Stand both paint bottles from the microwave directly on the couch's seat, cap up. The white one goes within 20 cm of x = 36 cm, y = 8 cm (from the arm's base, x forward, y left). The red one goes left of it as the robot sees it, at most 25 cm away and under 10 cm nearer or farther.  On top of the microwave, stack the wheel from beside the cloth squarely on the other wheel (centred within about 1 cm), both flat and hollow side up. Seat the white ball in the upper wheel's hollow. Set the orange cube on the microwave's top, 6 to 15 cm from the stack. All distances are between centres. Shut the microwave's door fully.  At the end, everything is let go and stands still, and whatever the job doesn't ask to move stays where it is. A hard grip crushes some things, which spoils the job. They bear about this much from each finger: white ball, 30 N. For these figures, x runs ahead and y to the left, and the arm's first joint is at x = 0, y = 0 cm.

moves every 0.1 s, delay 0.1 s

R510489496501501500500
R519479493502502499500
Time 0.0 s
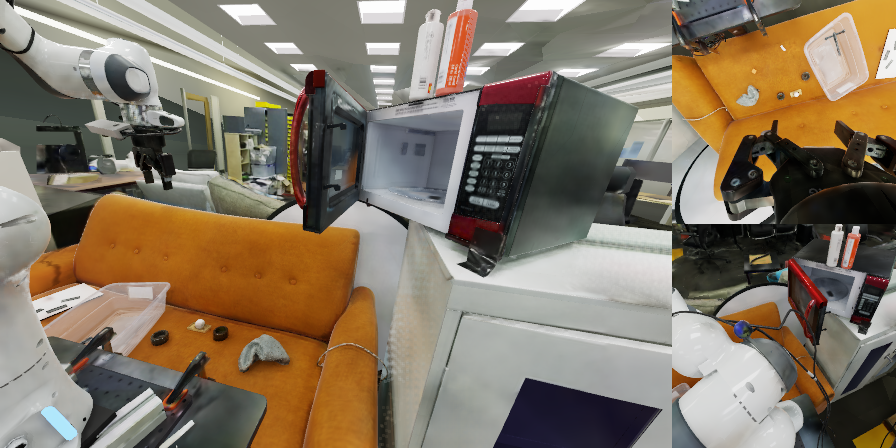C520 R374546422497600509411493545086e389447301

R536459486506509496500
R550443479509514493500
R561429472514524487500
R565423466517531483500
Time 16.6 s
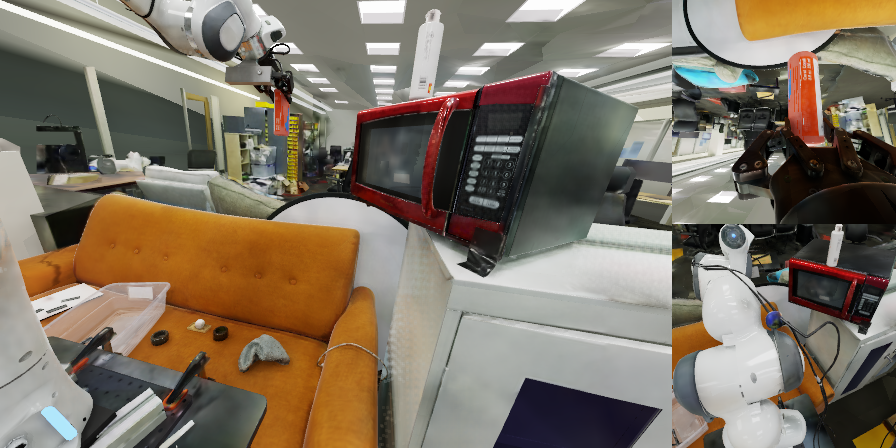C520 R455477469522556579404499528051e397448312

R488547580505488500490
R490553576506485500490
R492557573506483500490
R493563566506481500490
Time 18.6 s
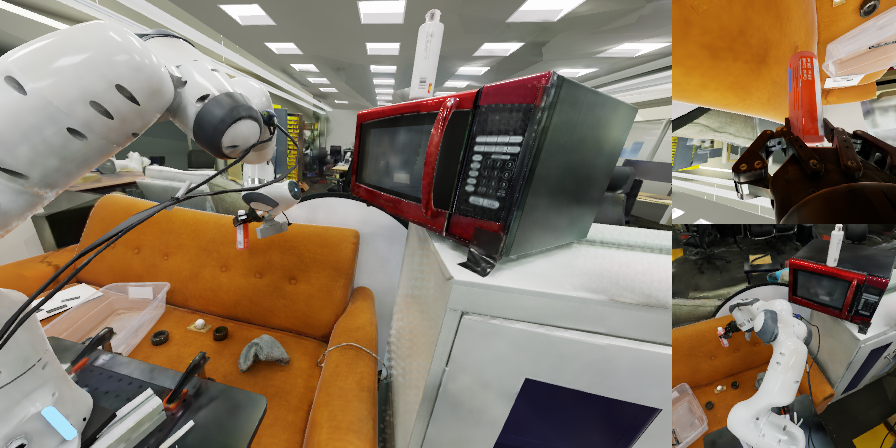C520 R406592476427553543447495416051e448491351

R465548432504477502490
R466549431503477502490
R466549431503478502490
R466549431503479502490
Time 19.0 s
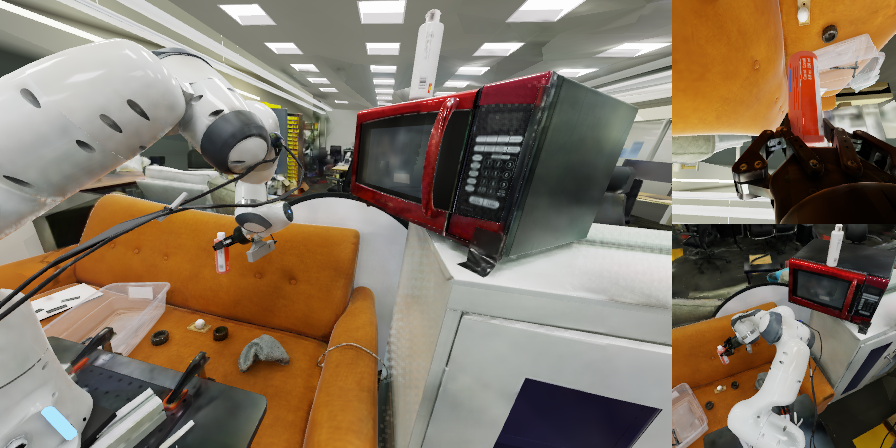C520 R393609455418552524470495405051e452496351

R466549432503479502490
R466551433503480502490
R465552434503480502490
R465554435502481502490
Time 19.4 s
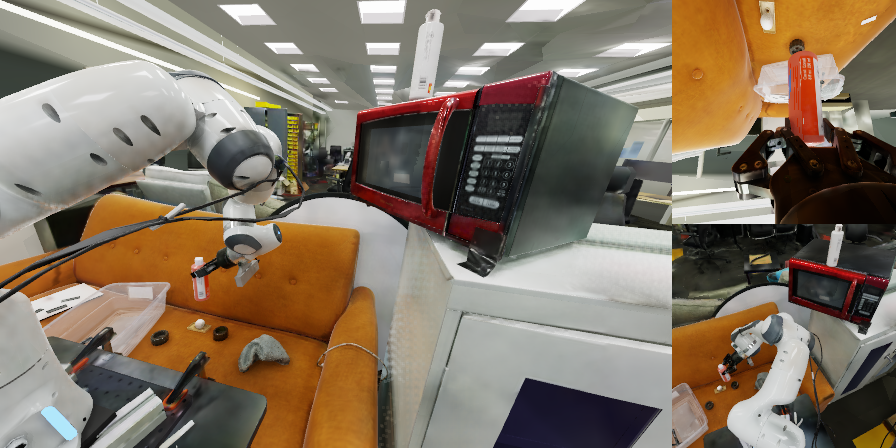C520 R382626433414551505492495400051e453503353

R466556436502481502490
R467560439502482502490
R469564442503483502490
R473569450503486502490
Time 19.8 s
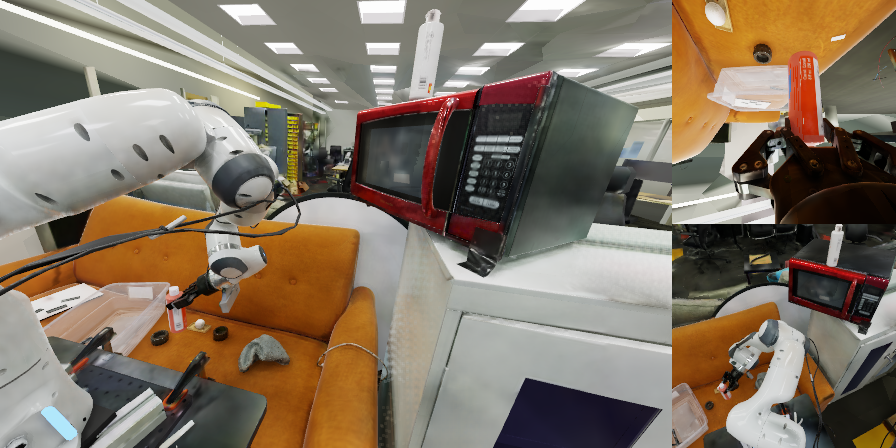C520 R370643411415550486513494401051e452513358

R477574458503489502490
R485569475503493502490
R491564488503496502490
R497549500503499502490
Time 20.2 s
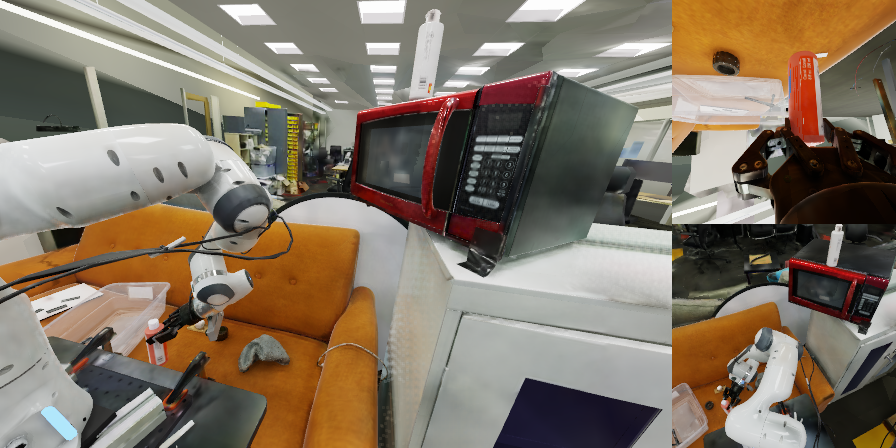C520 R363663396417550474526494404051e449527363

R502537507503501501490e498537498
R504528509503501501490e500529497
R504523508503502501490
R503515507502502501490
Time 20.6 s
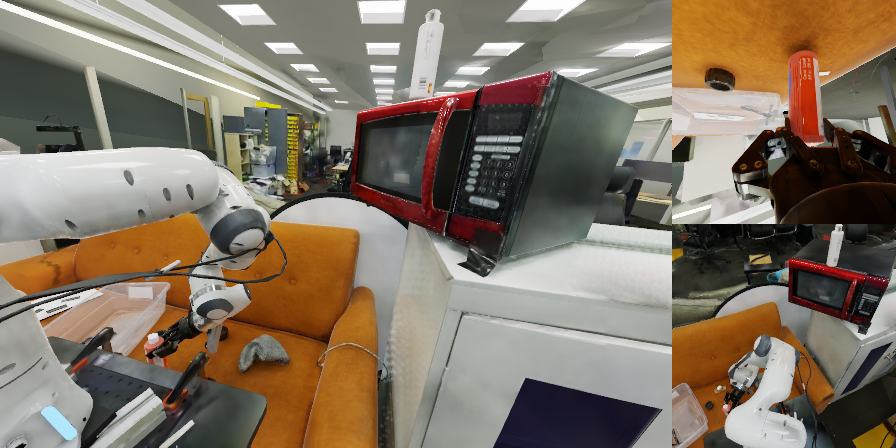C520 R362675395418550473528496404051e447538364

R503509505
R502504504
R503503504
R503503504
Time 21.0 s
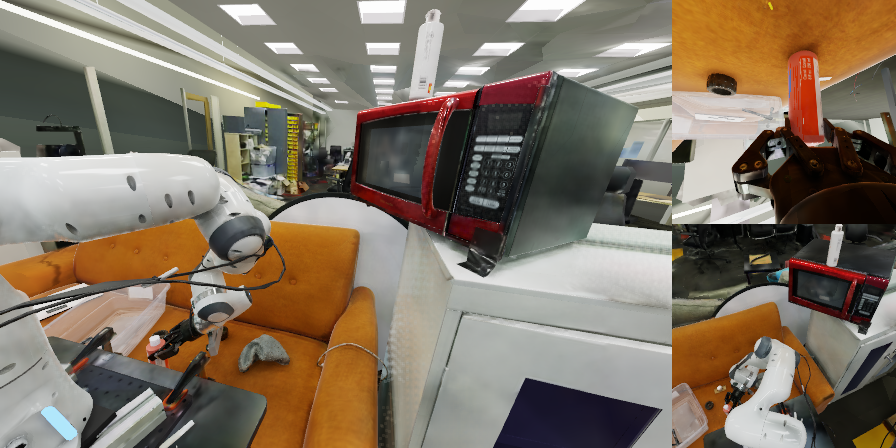C520 R362677396417550474528496404051e447541364

R503503504
R502503504
R502503504
R502503503
R502503503
R502503503
R501503504
R501503504
R500501502500501500535
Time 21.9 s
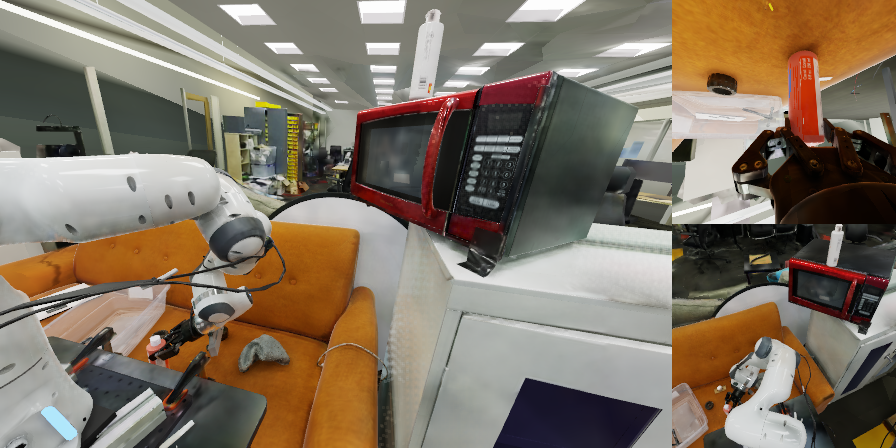C520 R362677396417549474528496404051e447541364

R499500500500500500535
R499499500500500500535
R498498499499500500528
R497498497499499500520
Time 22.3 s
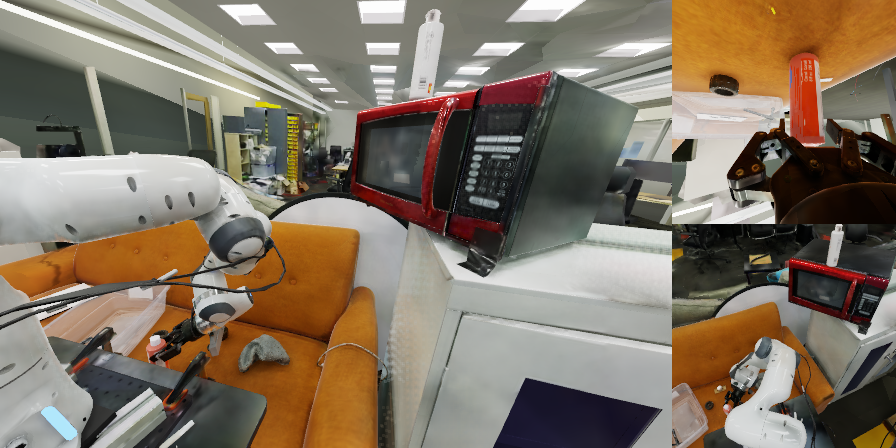C520 R363678397417550474528497404070e447541364

R497498497499499500511
R510494499
R522490502
R537482505
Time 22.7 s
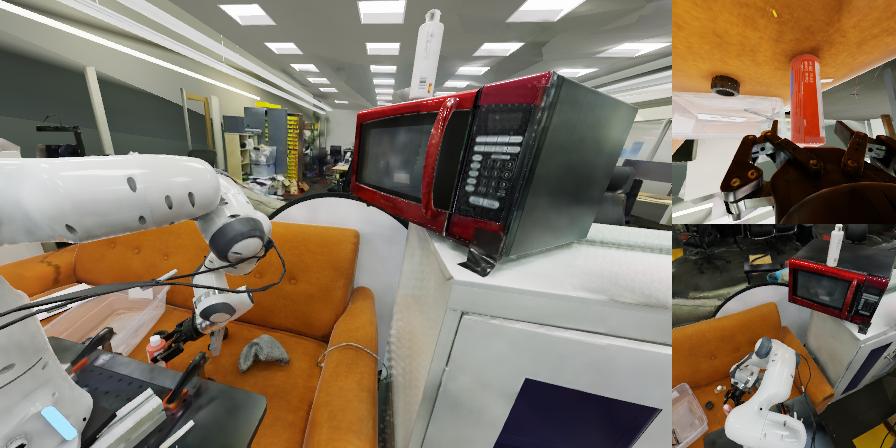C520 R363678397417550475527497404086e448541363

R548474505
R557475501500497496500
R562478495501495492500
R569494482505490483474
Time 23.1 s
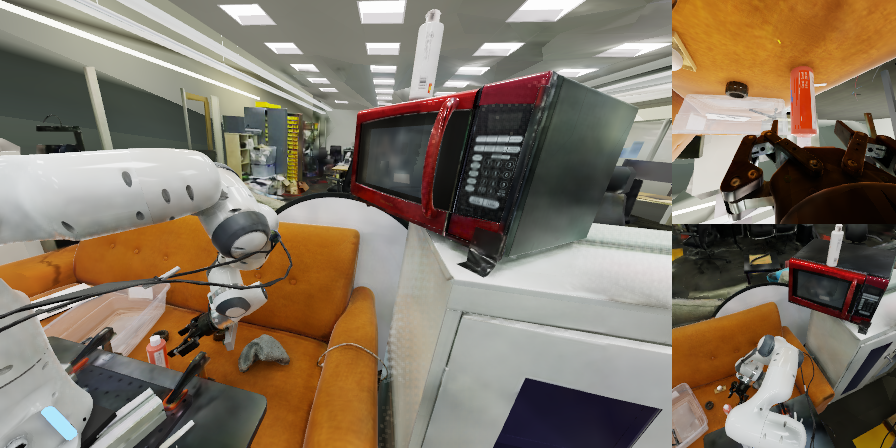C520 R376675401417551476526497404086e450537361

R574506470508485475474e502451499
R576513464512481470476e498451501
R575515462514479469486
R558519466512482474495
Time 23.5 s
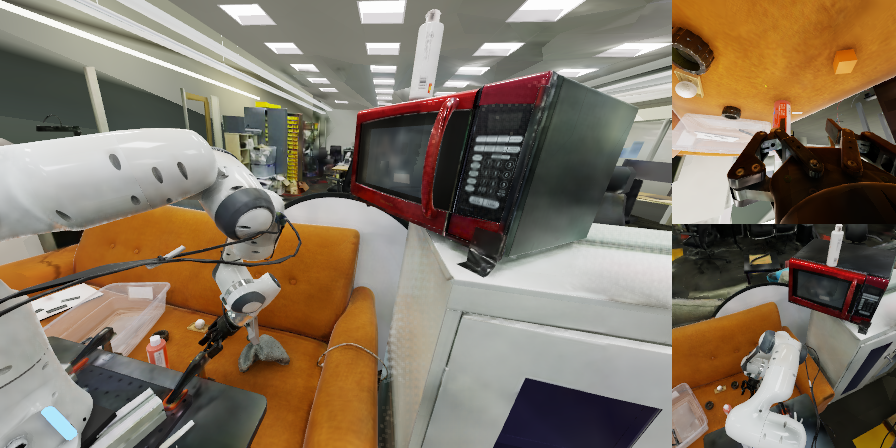C520 R400680396435571473538500407062e452529360

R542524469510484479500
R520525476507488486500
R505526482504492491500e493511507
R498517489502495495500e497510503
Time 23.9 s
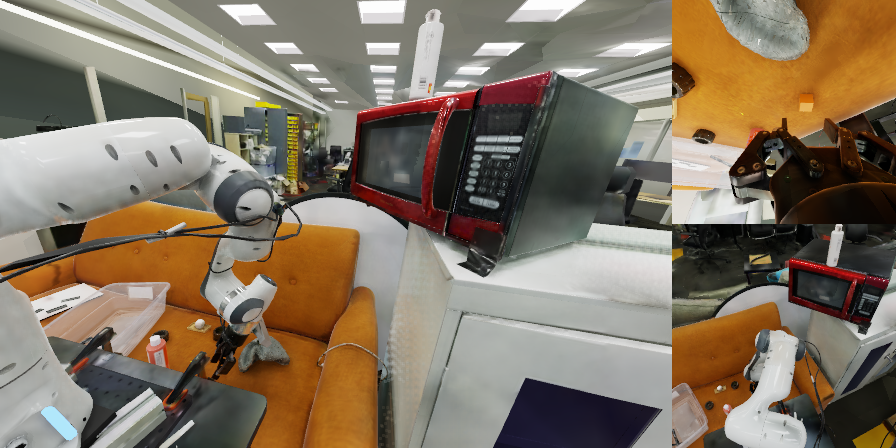C520 R413688389454584473550500413060e450525362

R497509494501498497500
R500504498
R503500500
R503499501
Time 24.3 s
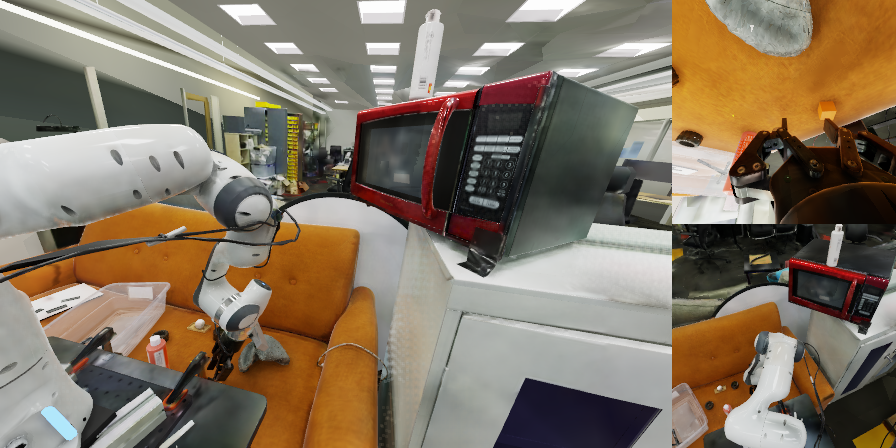C520 R412692386456586472554501416060e450528363

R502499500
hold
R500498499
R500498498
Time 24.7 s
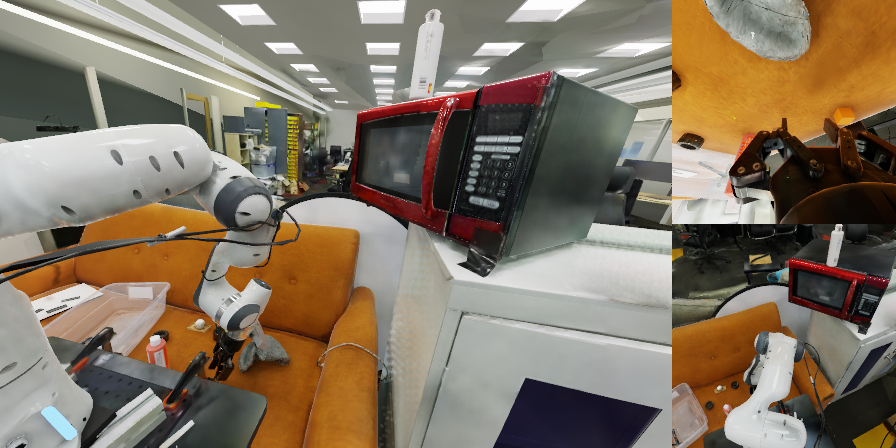C520 R413692387457586473553500415060e450528363

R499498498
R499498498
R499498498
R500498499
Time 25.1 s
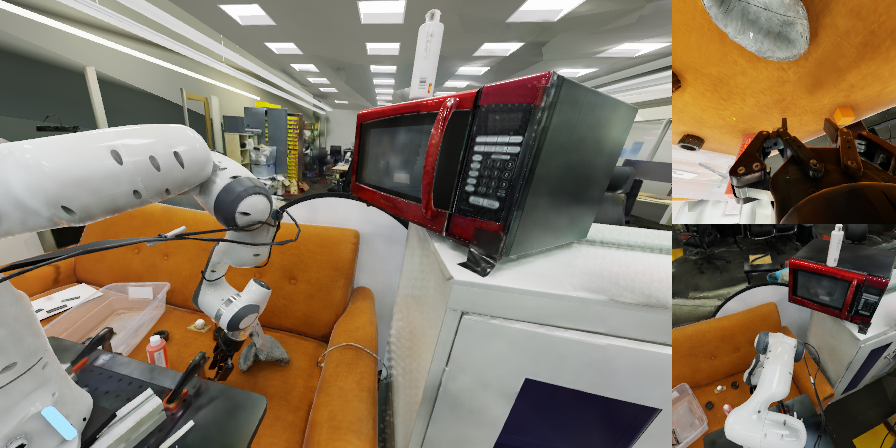C520 R412692387457586473553499415060e450528363

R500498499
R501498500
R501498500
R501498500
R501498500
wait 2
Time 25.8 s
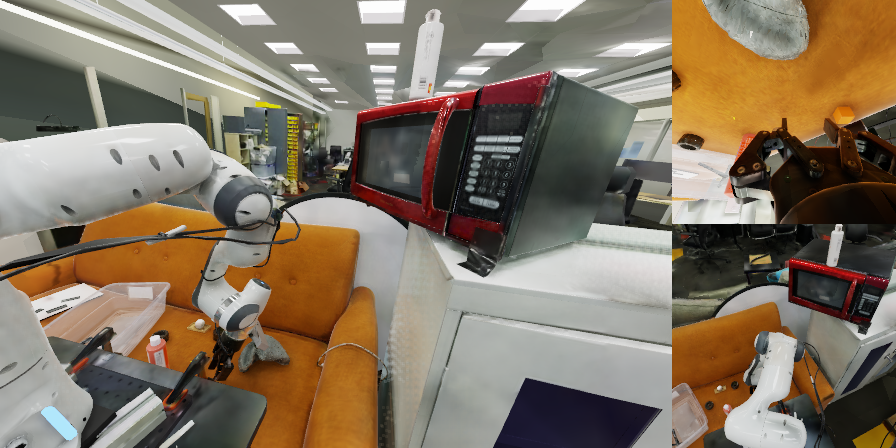C520 R413692387458586473553499415060e450528363

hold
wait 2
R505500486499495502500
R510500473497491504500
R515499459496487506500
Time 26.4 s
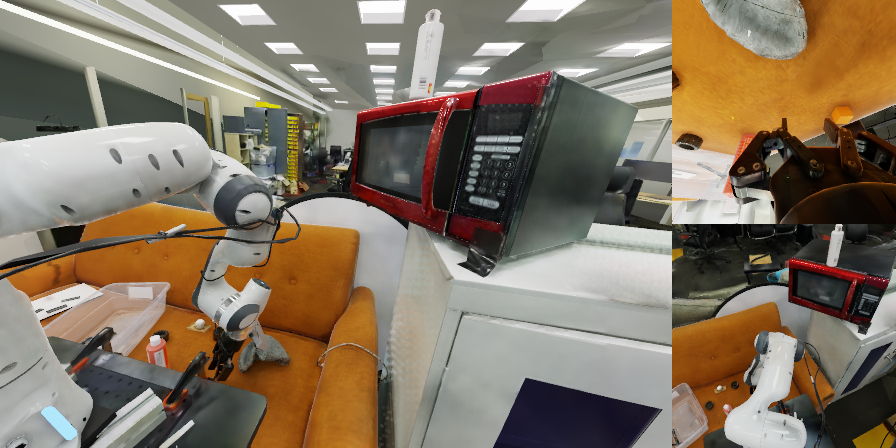C520 R413692385458586472554499416060e450528362

R519498452496486507500e522501478
R518496455497488507500e525501474
R516496459498491507500
R509497473500495505500
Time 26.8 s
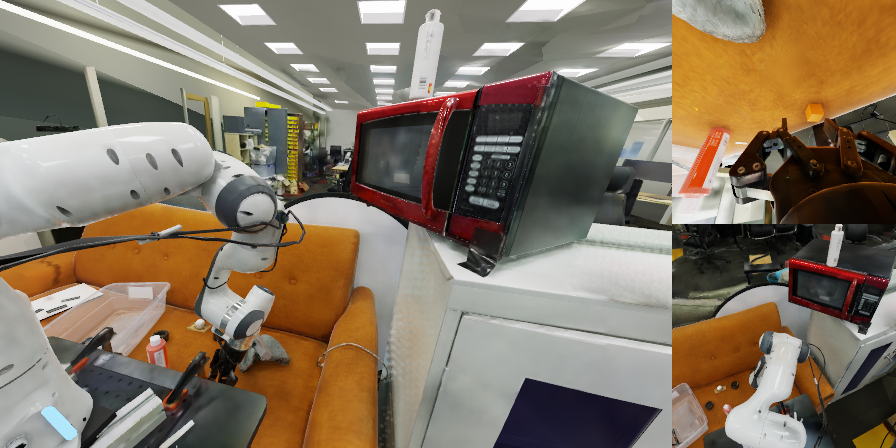C520 R419692372459583463564497423060e454528359

R503498486500496504500
R498498496500497503500
R497498501501497503500
R497498502501497502500
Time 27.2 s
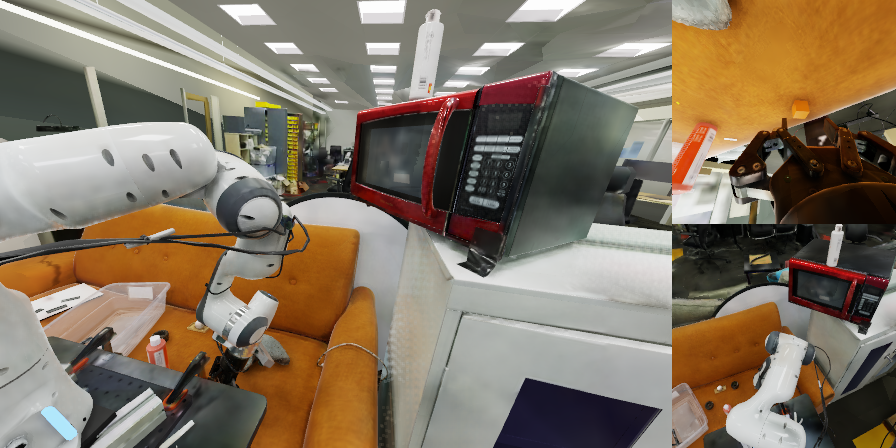C520 R421692366458582462565498424060e457528355

R497498502501497502500
R497498502
R498498501
hold
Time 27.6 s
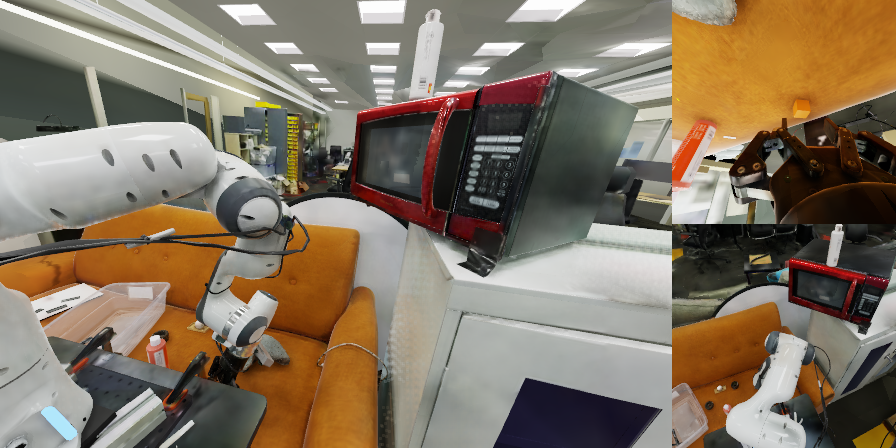C520 R420691367458582461567499425060e457527355

hold
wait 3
R495513496499503500500
R491526492499504500500
R489533491499505500500
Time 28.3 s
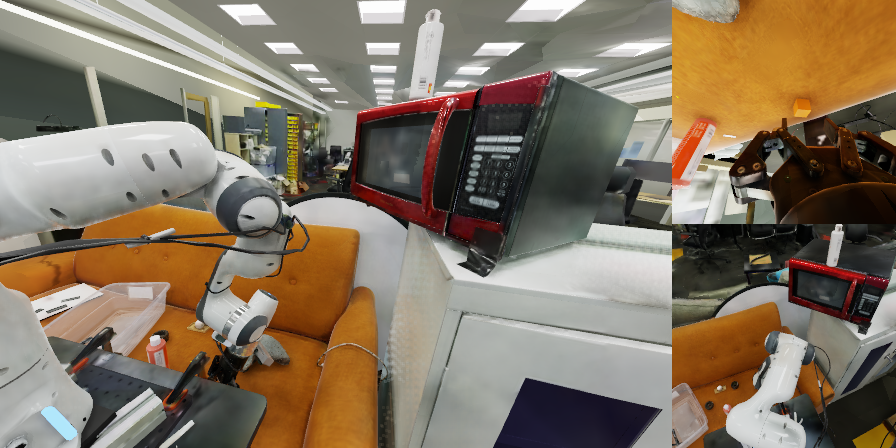C520 R420691366457582461567500426060e457528355

R489539491500505500500e503540493
R493534496501504499500e504535492
R498526500501504498500
R501519503502504498500
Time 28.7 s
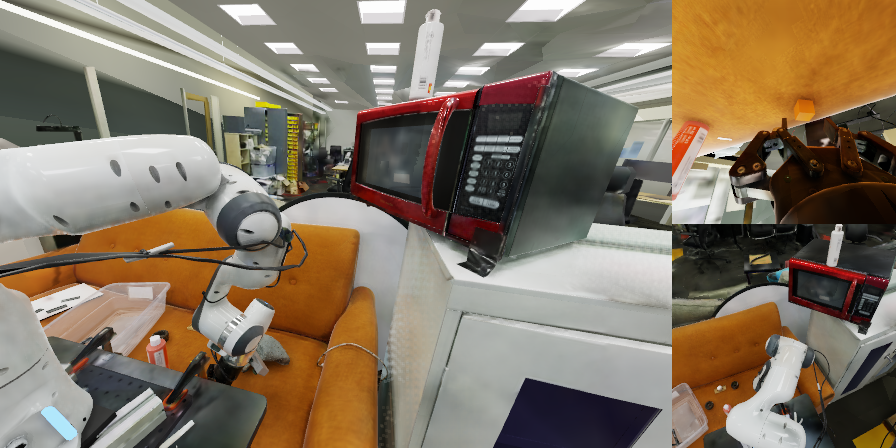C520 R417697363456580460567500426060e458533355

R502515505502504498500
R502512505502504498460
R501511504501504498460
R500511504501504499460
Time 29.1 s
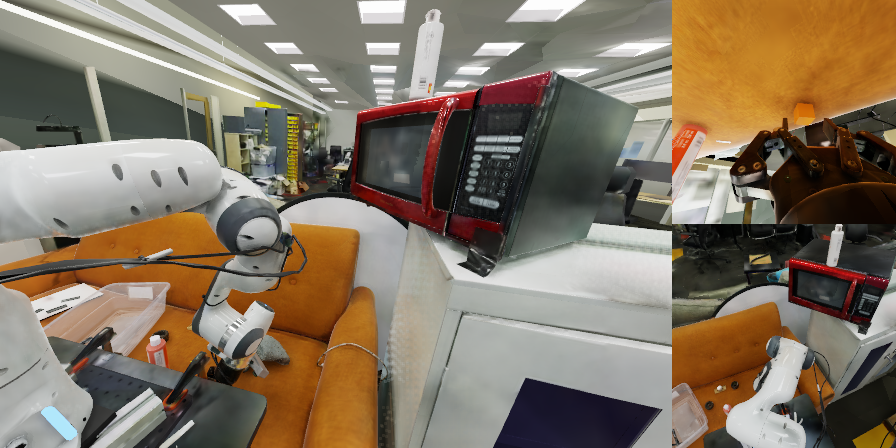C520 R417698363456581460567499425053e458535354

R500512504501504499460e507514489
R499510503501503499461e507513489
R498508503501503500470
R498506502501502500475
